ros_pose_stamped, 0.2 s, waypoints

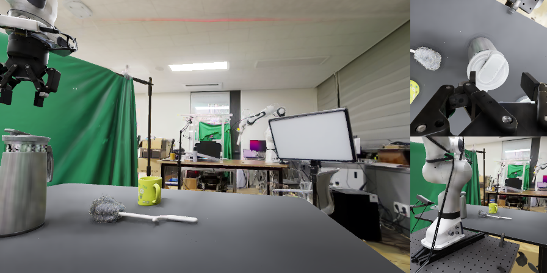R 342 204 319, 0 2 -100, -47 88 2, 66. Camera 54 -360 206, 96 27 8, 27 -96 1
pose: {position: {x: 0.3416, y: 0.2043, z: 0.3193}, orientation: {x: -0.241, y: 0.970, z: 0.008, w: 0.001}}
gripper: {position: 0.0657}

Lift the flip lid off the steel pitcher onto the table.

pose: {position: {x: 0.3402, y: 0.2087, z: 0.2896}, orientation: {x: -0.086, y: 0.996, z: 0.001, w: -0.001}}
gripper: {position: 0.0578}
